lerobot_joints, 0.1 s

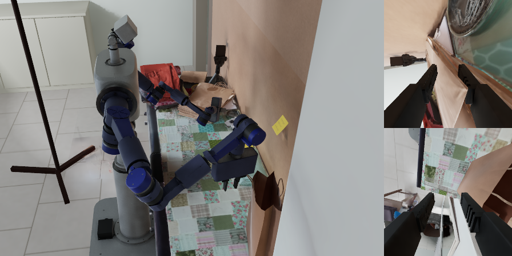R joints -14 14 41 -96 94 119 -82, 393 -600 391, -5 6 -100, 97 23 -4, 34. L joints 49 83 -23 -62 16 105 -23, 575 447 63, 38 80 -46, -20 -42 -89, 27. Camera 125 -1551 1311, 11 82 -56, 99 -14 0
{"right_j1.pos": -13.6, "right_j2.pos": 14.1, "right_j3.pos": 40.6, "right_j4.pos": -95.9, "right_j5.pos": 94.4, "right_j6.pos": 119.2, "right_j7.pos": -82.2, "right_grip.pos": 41, "left_j1.pos": 48.9, "left_j2.pos": 82.7, "left_j3.pos": -22.6, "left_j4.pos": -61.7, "left_j5.pos": 15.5, "left_j6.pos": 104.8, "left_j7.pos": -22.9, "left_grip.pos": 33}

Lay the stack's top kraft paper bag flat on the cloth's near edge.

{"right_j1.pos": -13.6, "right_j2.pos": 14.1, "right_j3.pos": 40.6, "right_j4.pos": -95.9, "right_j5.pos": 94.4, "right_j6.pos": 119.2, "right_j7.pos": -82.2, "right_grip.pos": 42, "left_j1.pos": 48.6, "left_j2.pos": 82.6, "left_j3.pos": -22.0, "left_j4.pos": -62.1, "left_j5.pos": 16.6, "left_j6.pos": 106.0, "left_j7.pos": -22.6, "left_grip.pos": 22}
